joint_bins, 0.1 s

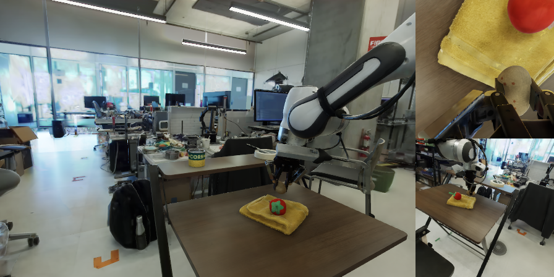R joints -10 59 13 -76 -18 142 40, 766 8 80, 14 1 -99, 51 85 9, 31. Camera 254 519 366, 90 -40 -17, -40 -92 3

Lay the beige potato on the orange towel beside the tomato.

130 134 127 134 129 128 126 0
